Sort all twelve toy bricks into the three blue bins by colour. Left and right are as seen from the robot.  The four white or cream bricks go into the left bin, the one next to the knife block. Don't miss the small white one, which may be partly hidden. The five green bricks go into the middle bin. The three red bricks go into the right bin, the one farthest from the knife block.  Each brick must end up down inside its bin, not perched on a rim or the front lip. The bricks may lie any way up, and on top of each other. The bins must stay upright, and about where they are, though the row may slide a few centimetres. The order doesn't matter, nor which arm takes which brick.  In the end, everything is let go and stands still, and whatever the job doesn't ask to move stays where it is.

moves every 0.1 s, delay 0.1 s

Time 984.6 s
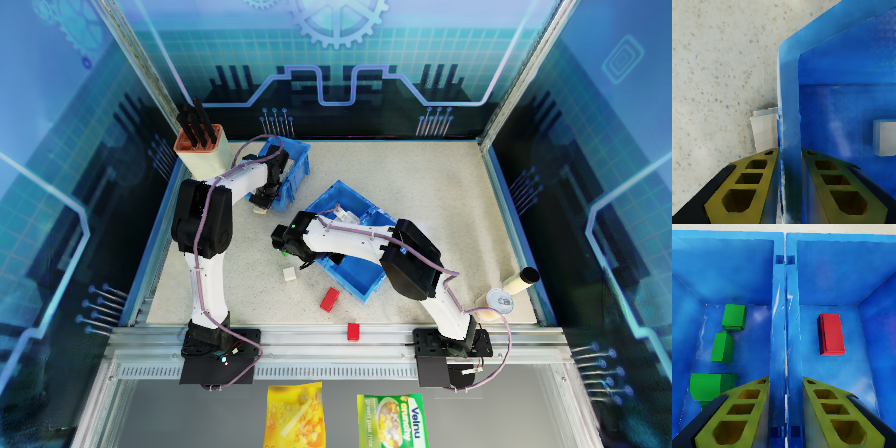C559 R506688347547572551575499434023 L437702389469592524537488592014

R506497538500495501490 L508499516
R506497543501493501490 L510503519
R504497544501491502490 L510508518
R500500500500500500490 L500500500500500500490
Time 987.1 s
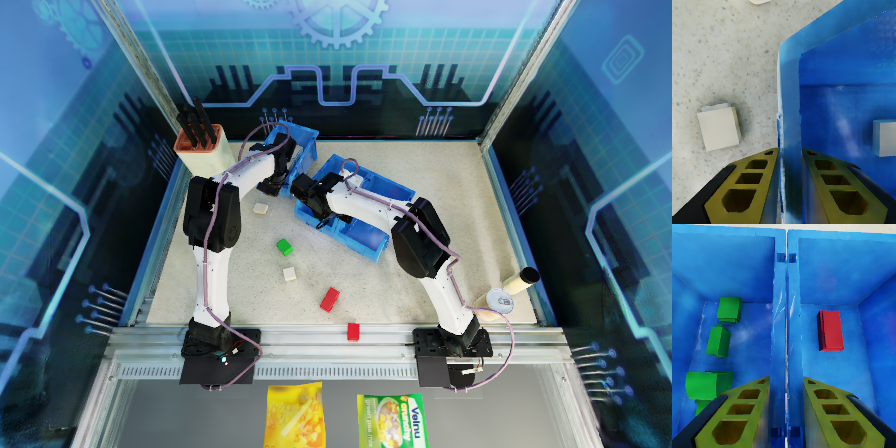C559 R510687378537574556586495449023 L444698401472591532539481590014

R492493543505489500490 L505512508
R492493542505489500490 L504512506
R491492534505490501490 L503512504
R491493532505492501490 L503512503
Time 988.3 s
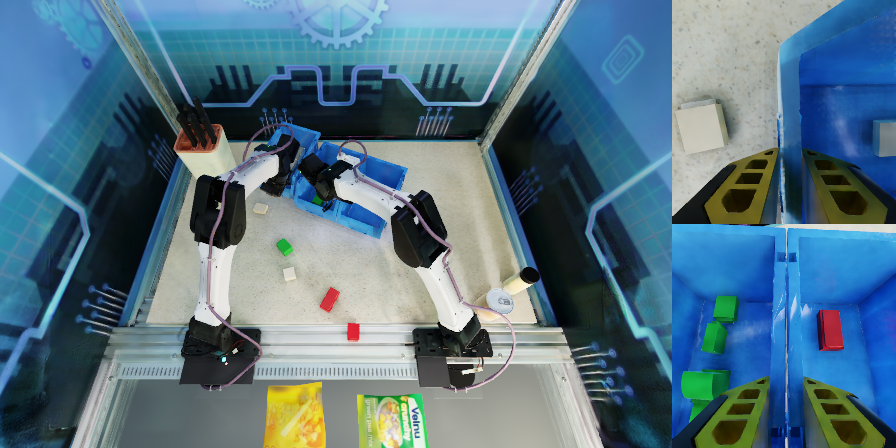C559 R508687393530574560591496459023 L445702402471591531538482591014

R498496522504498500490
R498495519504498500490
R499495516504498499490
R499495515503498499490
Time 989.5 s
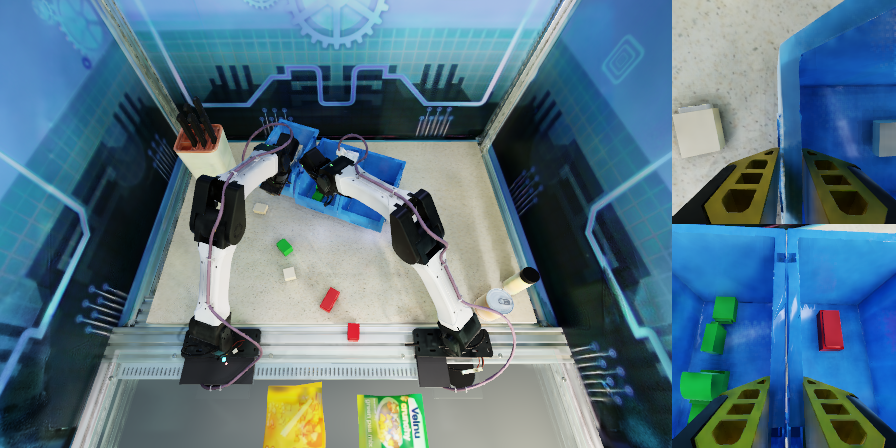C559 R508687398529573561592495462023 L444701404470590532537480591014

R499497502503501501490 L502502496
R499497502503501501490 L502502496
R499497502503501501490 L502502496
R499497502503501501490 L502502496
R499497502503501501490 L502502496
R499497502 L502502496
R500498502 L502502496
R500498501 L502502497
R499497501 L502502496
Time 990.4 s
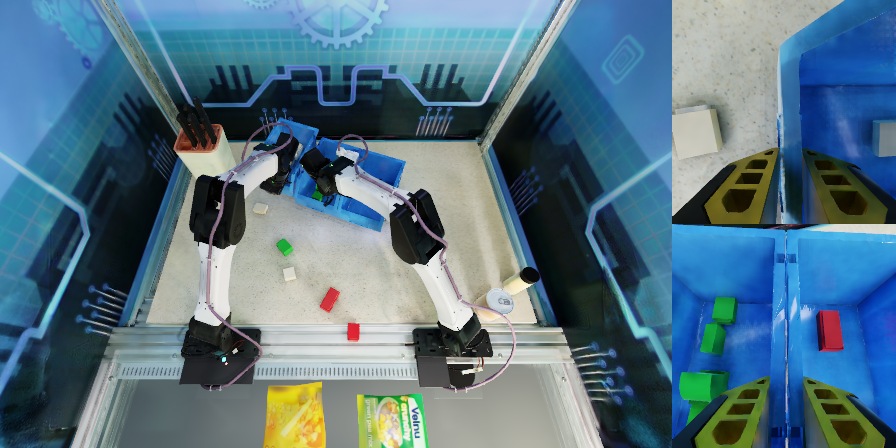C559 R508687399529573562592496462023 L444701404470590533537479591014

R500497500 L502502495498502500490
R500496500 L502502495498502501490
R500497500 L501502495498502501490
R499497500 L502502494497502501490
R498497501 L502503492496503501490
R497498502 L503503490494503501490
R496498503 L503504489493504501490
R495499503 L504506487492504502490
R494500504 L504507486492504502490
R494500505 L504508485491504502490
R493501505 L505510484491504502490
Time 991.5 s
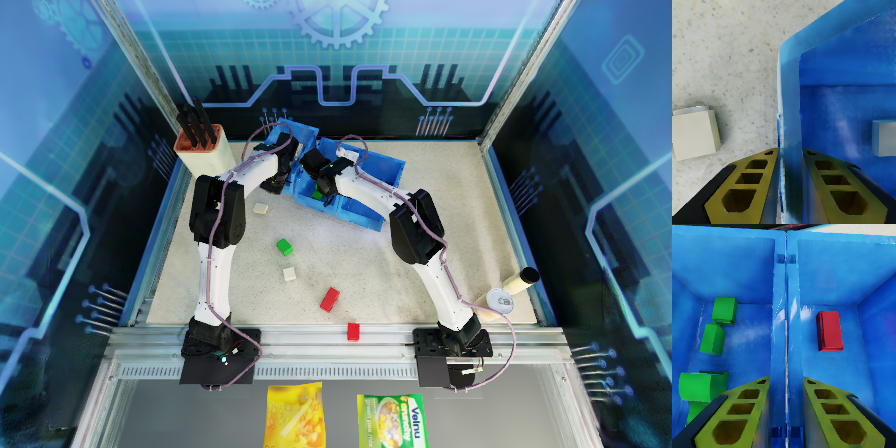C559 R508687399529572562592496462023 L444701404470590533537479590014

R493502505 L505510483491504502490
R493502505 L505511483491504502490
R493503505 L505511483491504502490
R493503505 L505511483491504502490
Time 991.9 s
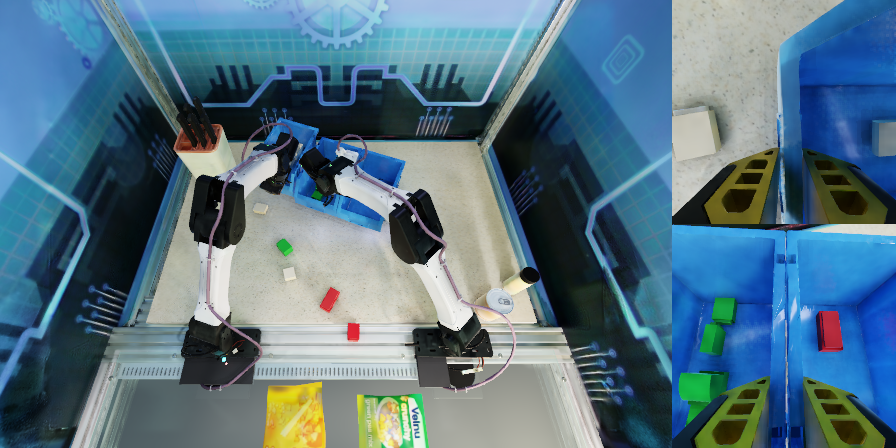C559 R508687399530572562592495462023 L444701404470589533537479590014

R493503505 L505511483491504502490
R493503505 L505511483491504502490
R493502505 L505511483491504502490
R493503505 L505511483491504502490
R494503505 L505511483491504502490
R494503505 L505511483491504502490
R493503505 L505511483491504502490
R493503505 L505511483491504502490
R493503505 L505511483491504502490
R493503505 L505511483491504502490
R493503505 L505511483491504502490
R500500500500500500490 L500500500500500500490
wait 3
R500502500
R501504500
R501505500
R501506500
R501506499
R500506499
R501506499
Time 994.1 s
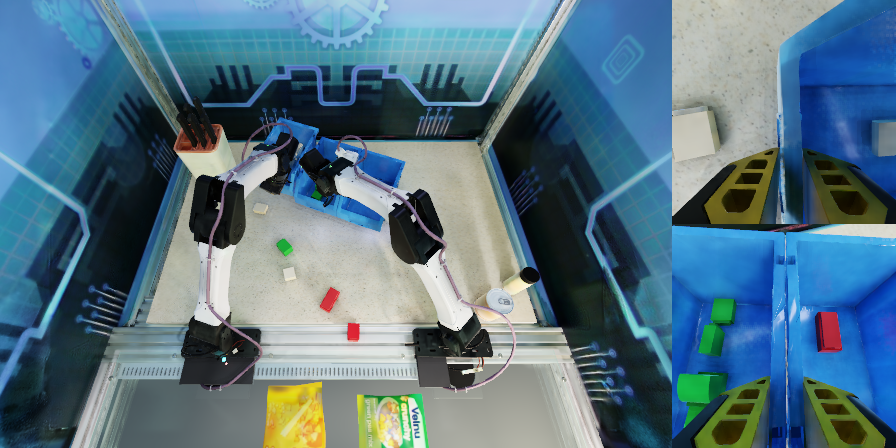C559 R508687399530572563592495461023 L444701405470589534537478590014

R501506499
R501506499
R501506499
R501506499
R501506499
R501506499
R501506499
R501506499
R501506499
R501506499
R501506499
R501506499
R501506499498500500528
R501506499498500500528
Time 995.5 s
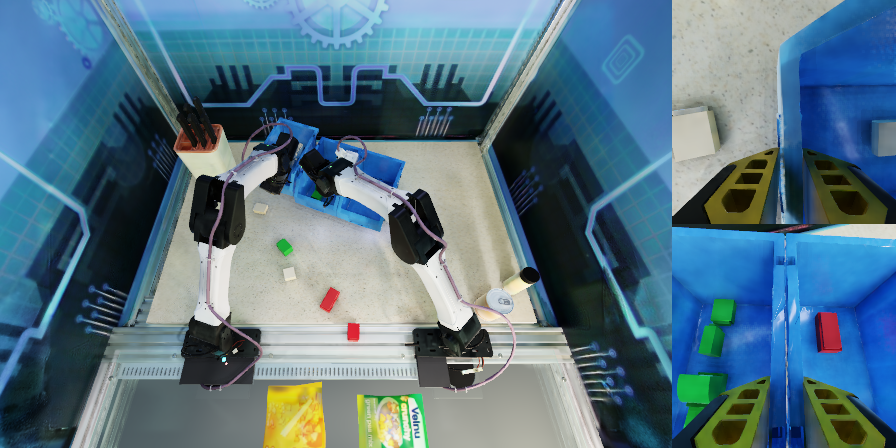C559 R508687399530571564592496461027 L444701404471590533537479590014

R500506498497499501522
R501511492493498500500 L498496508504498500490
R500512491493498500500 L498495509505498500490
R499511491493498500500 L498495509505498500490
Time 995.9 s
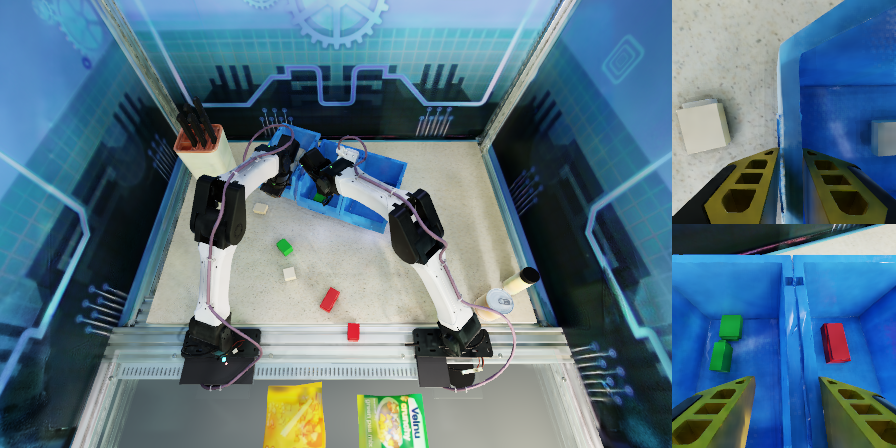C559 R508686401531568566591498460050 L445702402471591530539483590014

R499497489493495500500 L498496509505498500490
R498483486493492500500 L497496508504498500490
R495468472495489499500 L497496508504498500490
R492452458497486500500 L498496508504498500490
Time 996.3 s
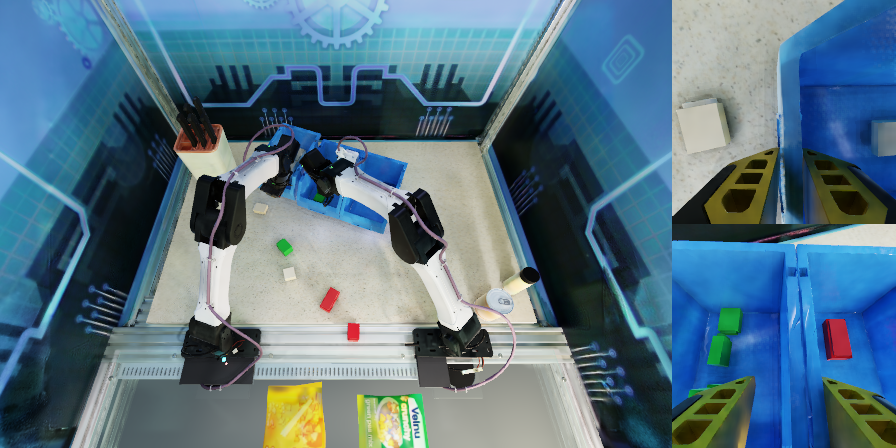C559 R508688400529571564592496462050 L445702402471591530539483590014

R488447438497488502500 L498496508504498500490
R479449424498490504500 L498496507504498500490
R477466414495495504500 L497496507503498500490
R483485410492501504500 L497497505503498500490
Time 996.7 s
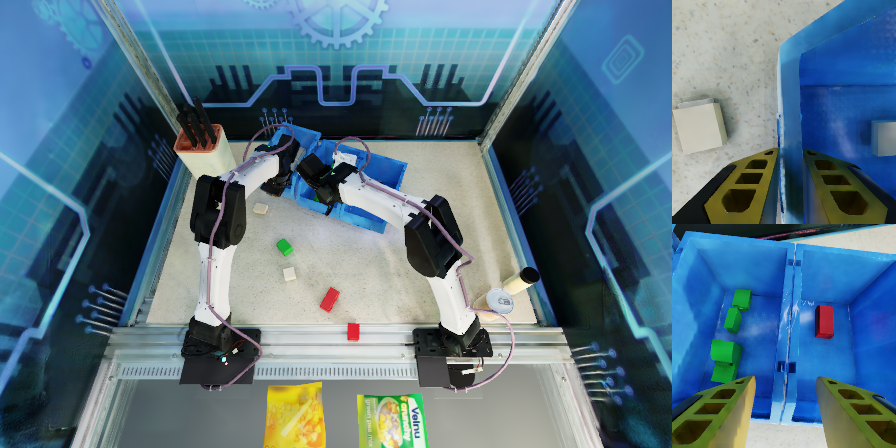C559 R502676380520573566596497474050 L445702403472591531539481590014

R490496410490506503500 L497497504
R496500410489509503500 L497497503
R498498410489510504508 L496498502
R499497410490510505508 L497498501
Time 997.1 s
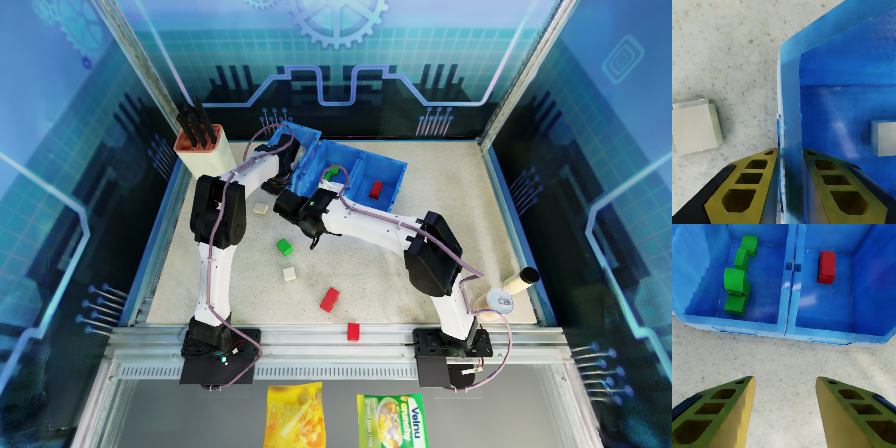C559 R495680354520579558596496472053 L445702403472590532539480590014

R500498410490511505510 L498498501
R501501411490511505506 L499498500
R502507412490511505500 L499499500
R504512414489512504500
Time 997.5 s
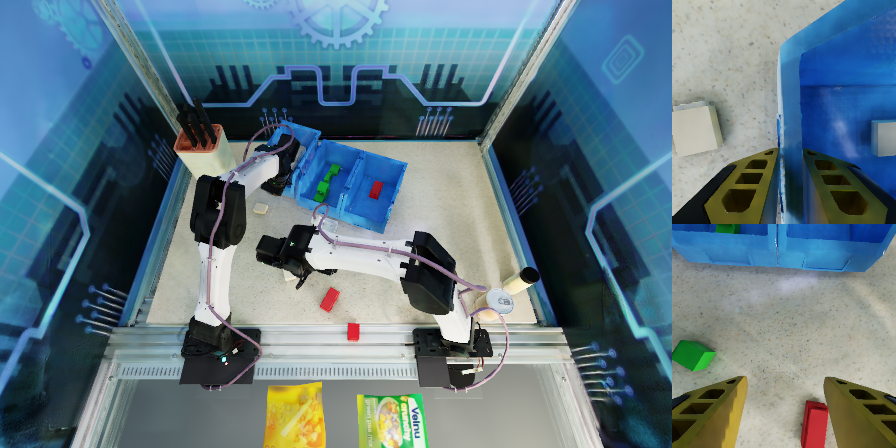C559 R490683331518584551594499467062 L445702404471590533539480590014

R508519428489512503500
R509526442489512503500
R514530467491510501500
R511529485493507502500
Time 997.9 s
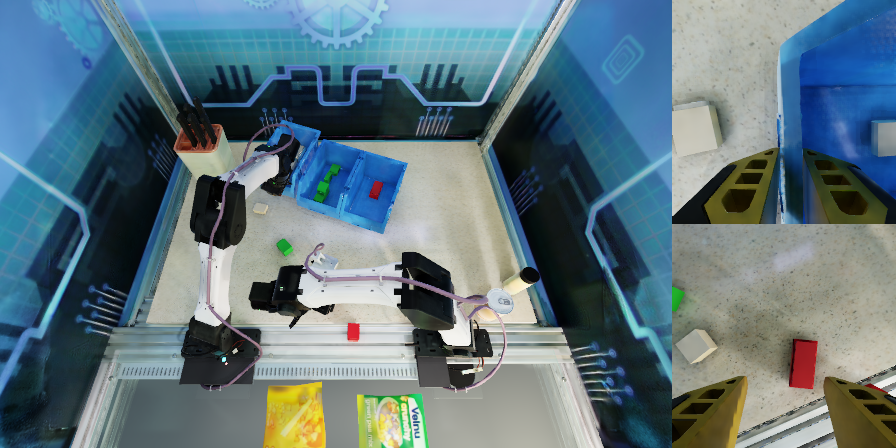C559 R490693309519590540591499459062 L445702404471590533538480590014

R507520494495504502500
R504512496497502502500
R502503498498502501500
R504499498
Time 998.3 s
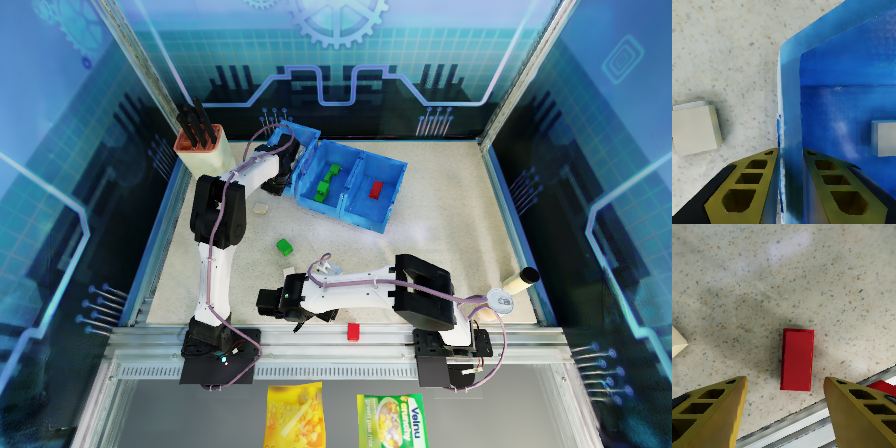C559 R491700308517591537590501457062 L445702404471590533538480590014

R506497498
R507497497498501498500
R508497497498501497500
R508497497498501497500
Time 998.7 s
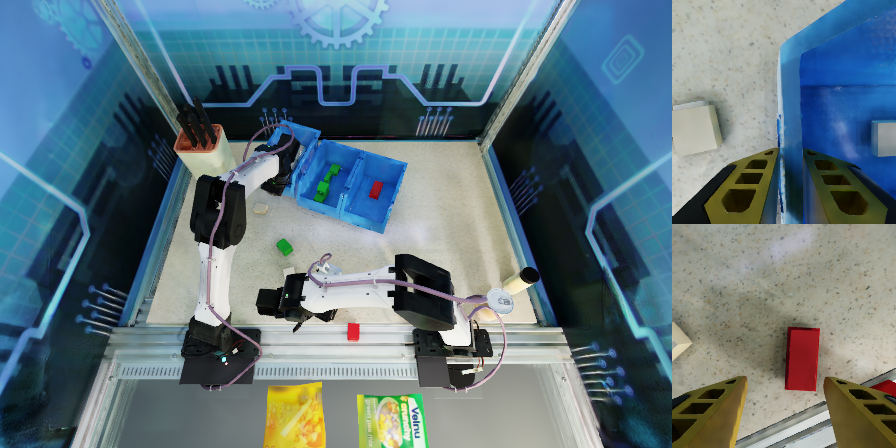C559 R490700308516592537590502457062 L445702404471590533538480590014

R508497498499501497500
R508497498499501497500
R508497499499501497500
R506497499
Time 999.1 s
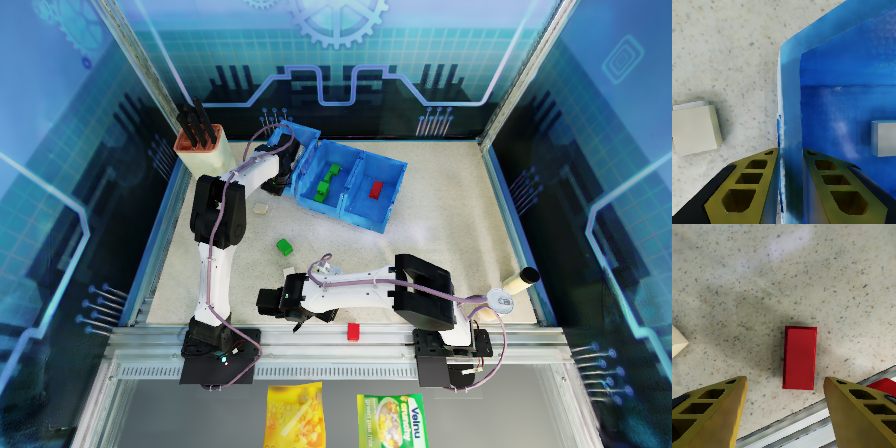C559 R491700308517592536590500456062 L445702404471590533538480590014

R504497499
R501497500
R500497500
R499498500
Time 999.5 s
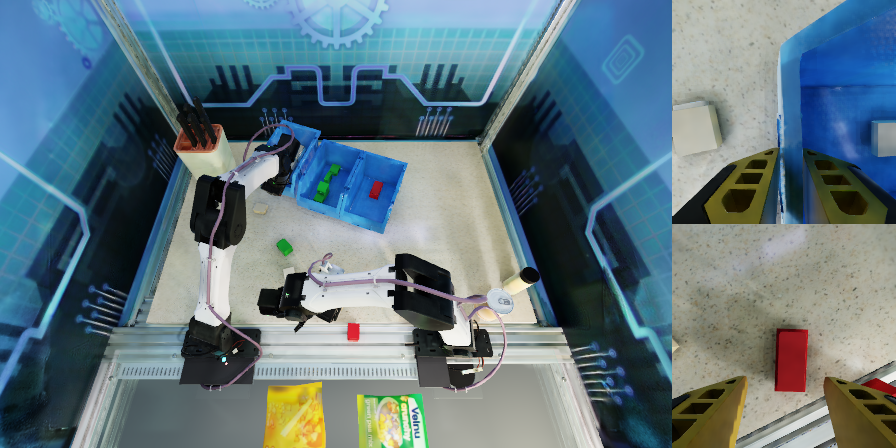C559 R493700307520592535589498455062 L445702404471590533538480590014

R498498500
R498498500
R498498500
R498498500
R498498500
R498498500
R498498500
R498498500 L502499497499500500490
R498498500 L503499493
R498498500 L505500489498499500490
R498498500 L504500487497498500490
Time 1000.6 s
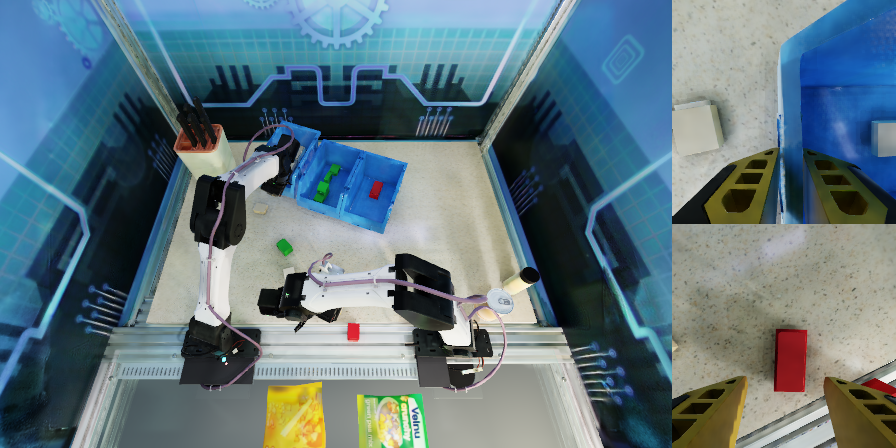C559 R493700307520592535589498455062 L445702403471590532538480590014

R498498500 L506499490
R498498500 L505500488
L504501486497499500490
L503502487497499500490
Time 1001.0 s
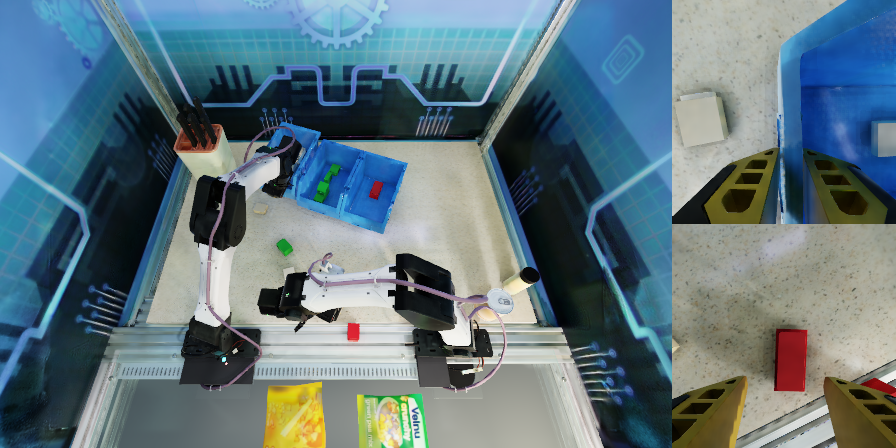C559 R493700307519592535589498455062 L446702401471590531536480591014

L505503489497500500490
L505505490497501501490
L505506491497501501490
L504506492497501501490
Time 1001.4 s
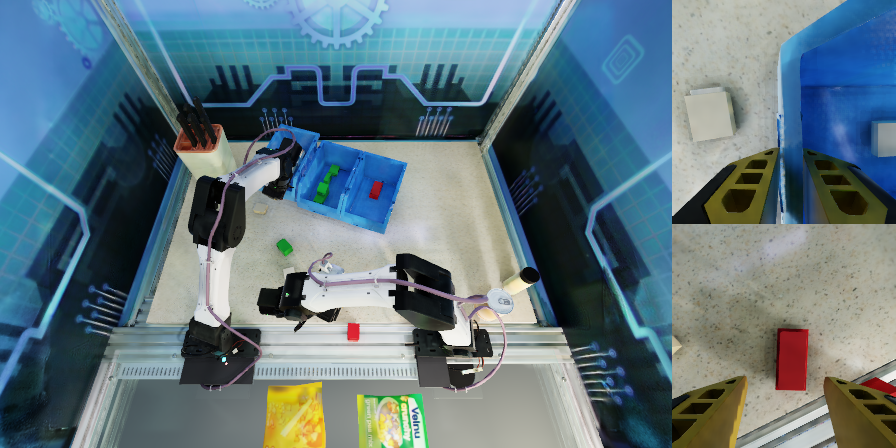C559 R492699308519592535589499455062 L446703399470590531534480592014

L504504493497502500490
L504504493497502500490
L504504493497502500490
L504504493497502500490
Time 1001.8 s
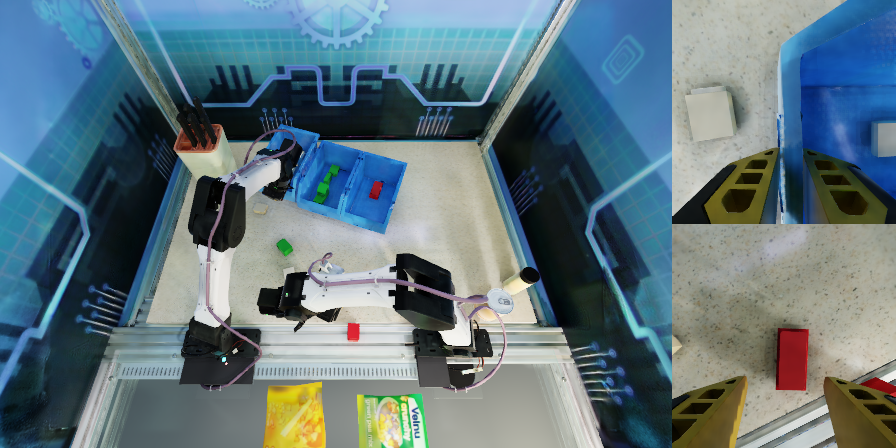C559 R492699308519592535589499455062 L446703399470590531534480592014

L504504493497502500490
L504504493497502500490
L504504494497502500490
L504504494497502500490
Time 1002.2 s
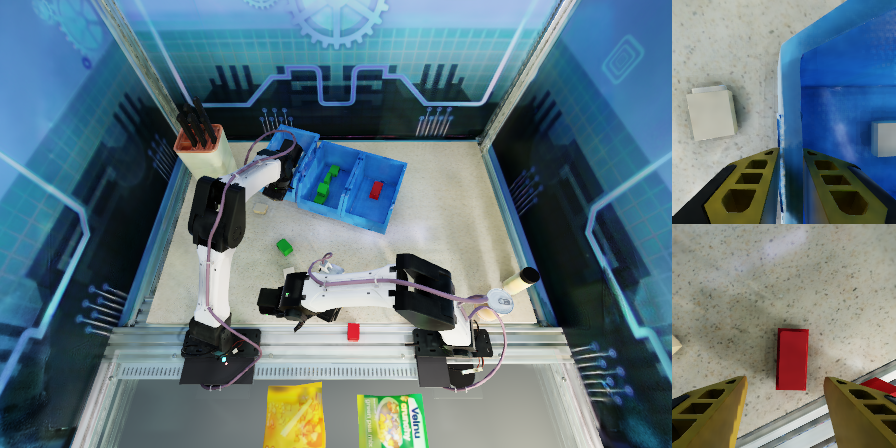C559 R492699308519592535589499455062 L446703399470590531534480592014

L504504495497502500490
L503503495497501500490
L503503496
L502503497
L501503497
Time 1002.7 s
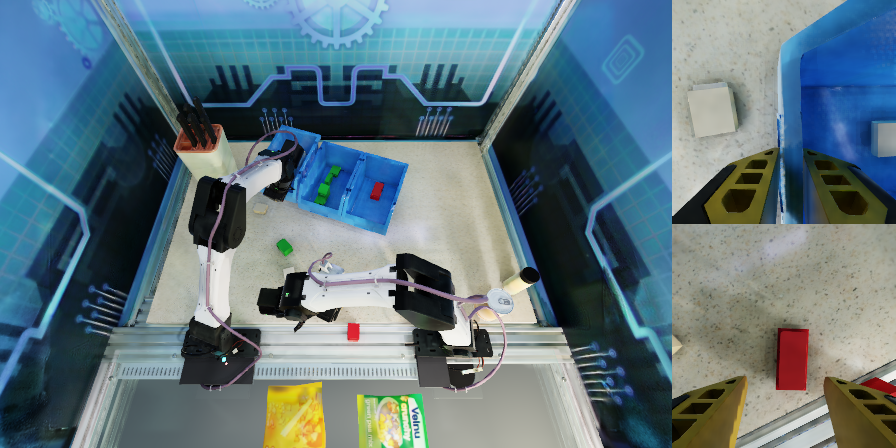C559 R492699308519592535589499455062 L447703399470590531535480592014

L501503498
L501503498
L501503498
L501503498
L501503498
L501502498
L500502499
L500502500
L500502501
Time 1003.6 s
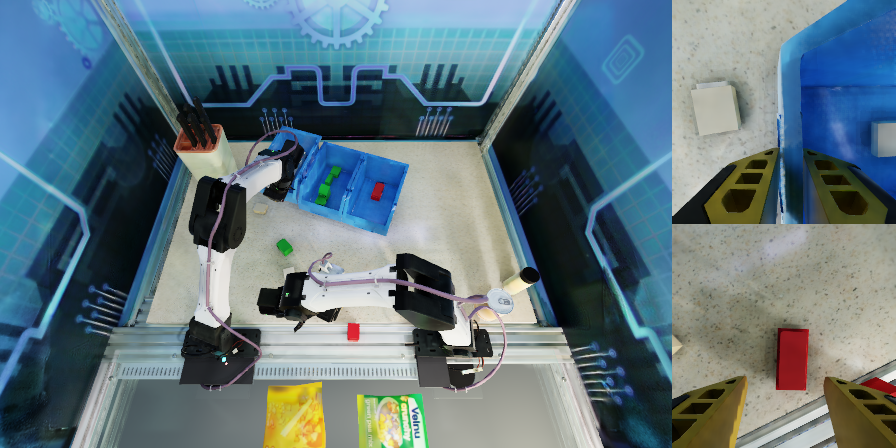C559 R492699308519592535589499455062 L447703398470591530535481592014

L500503501
L500503502
L500503502
L500502502500500500528
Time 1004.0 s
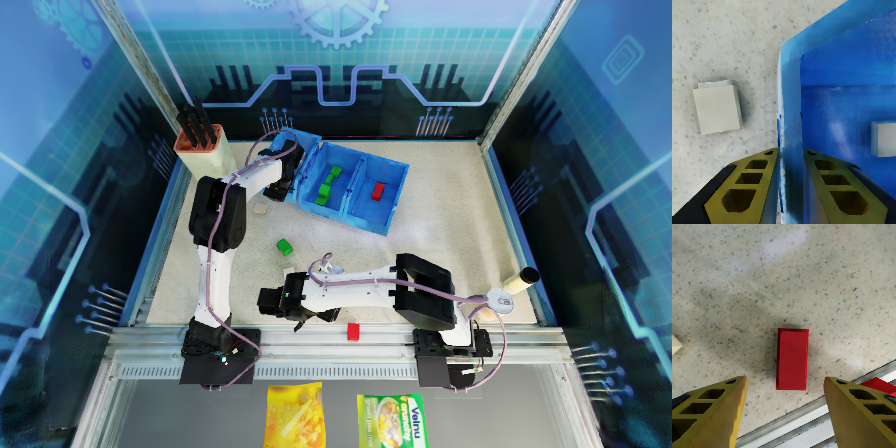C559 R492699308519592535589499455062 L447703398470591530535482592014

L500502502500500500528
L499502502501500500522
L494503502
L493503502
